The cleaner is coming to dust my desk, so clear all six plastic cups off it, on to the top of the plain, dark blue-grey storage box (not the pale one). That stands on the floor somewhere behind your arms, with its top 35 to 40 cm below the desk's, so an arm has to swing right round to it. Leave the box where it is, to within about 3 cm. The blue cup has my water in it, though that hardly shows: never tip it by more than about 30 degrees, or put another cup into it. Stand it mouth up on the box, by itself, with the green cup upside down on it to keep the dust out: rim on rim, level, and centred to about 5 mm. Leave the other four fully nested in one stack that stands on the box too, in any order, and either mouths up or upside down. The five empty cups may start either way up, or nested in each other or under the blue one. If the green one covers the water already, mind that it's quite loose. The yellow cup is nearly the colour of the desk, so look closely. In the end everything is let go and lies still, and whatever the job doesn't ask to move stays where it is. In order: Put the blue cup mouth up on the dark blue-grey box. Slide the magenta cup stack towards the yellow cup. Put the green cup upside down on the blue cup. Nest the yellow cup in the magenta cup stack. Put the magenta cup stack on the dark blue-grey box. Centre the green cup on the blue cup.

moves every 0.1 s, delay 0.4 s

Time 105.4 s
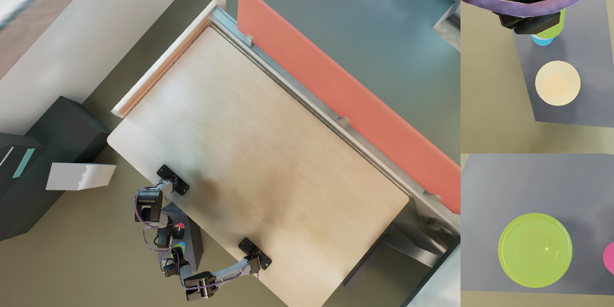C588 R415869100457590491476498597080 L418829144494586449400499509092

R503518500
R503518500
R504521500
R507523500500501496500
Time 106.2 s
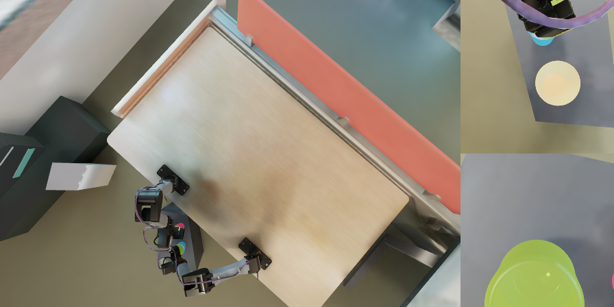C588 R410878099457590491476498597080 L418829144494586449400499509092

R508514501500501497500
R508514501500501497500
R508514501500500497500
R508512501500500497500
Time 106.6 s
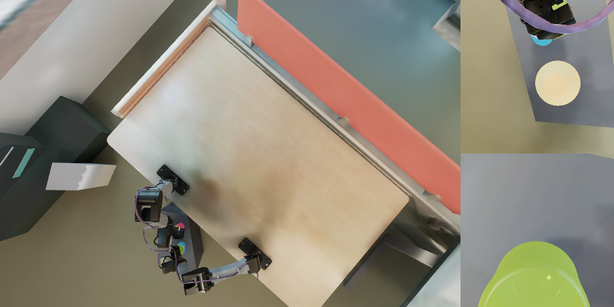C588 R409881099457590492476498597080 L418829144494586449400499509092

R506508501
R502502500
hold
hold
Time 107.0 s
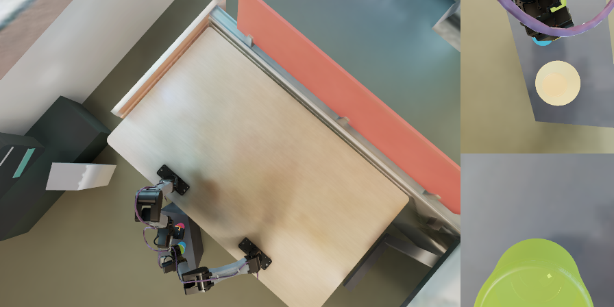C588 R411883099458590492476498597080 L418829144494586449400499509092

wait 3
R499499499500501500495
R499499499500501500495
R499499500500500500494
R500500500500500500494
R501500500500500500494
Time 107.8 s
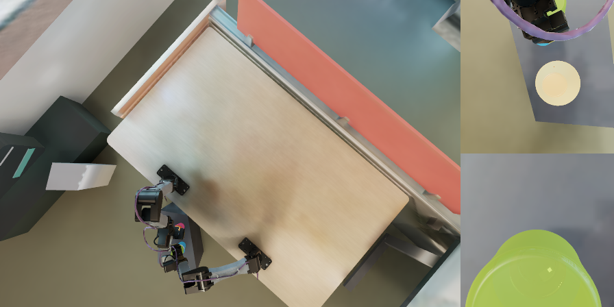C588 R412885099460591492476498597079 L418829144494586449400499509092

R501500500500500500494
R501500500500500500494
R501500500500500500494
R501500500500500500494
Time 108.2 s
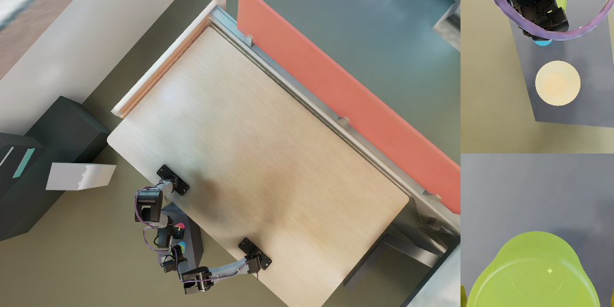C588 R411884099460591492476498597071 L418829144494586449400499509092

R501500500500500500494
R501500500500500500494
R501500500500500500494
R501500500500500500495
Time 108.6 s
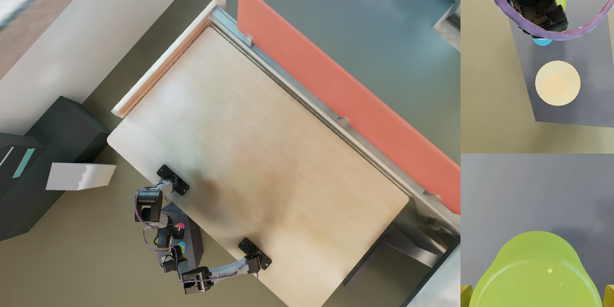C588 R411884099460591492476498597063 L418829144494586449400499509092

R501500500500500500495
R501493500500500500507
R501485500
R506485502500500502500
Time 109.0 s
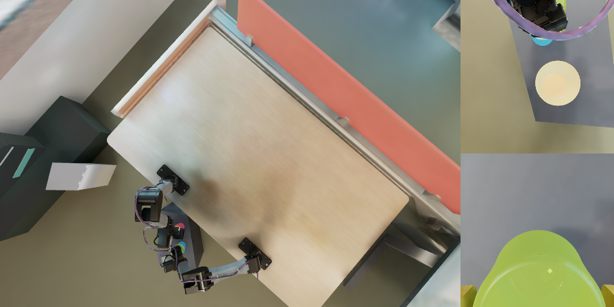C588 R411884099459591492476498597060 L418829144494586449400499509092

R509485502500500503500
R506485502499500505500
R498485500499500506500
R496485500499500507500
R496486501499500507500
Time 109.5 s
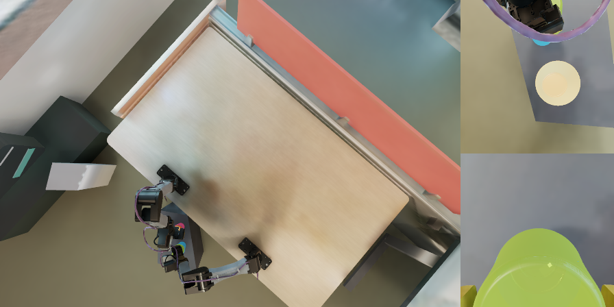C588 R414884100460591492476498597060 L418829144494586449400499509092

R498487501499500507500
R499488501499500506500
R498488501499500505500
R496488501499500504500
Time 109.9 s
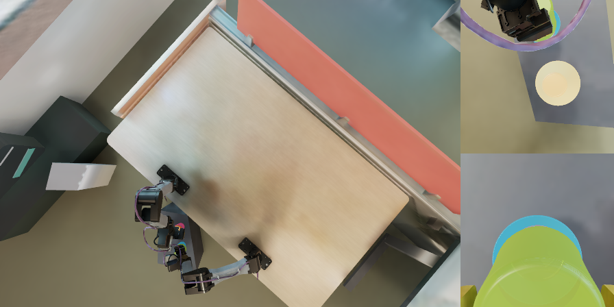C588 R417884100458590492477498597060 L418829144494586449400499509092

R495489501500500503500
R495489500
R495488500
R494488500
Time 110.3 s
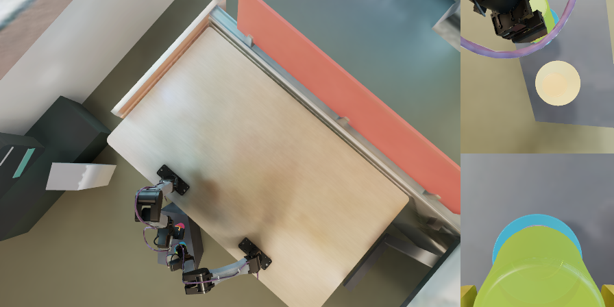C588 R419884100455589491477498597060 L418829144494586449400499509092

R493488500
R492488499500500503500
R491489499500500503500
R492491499
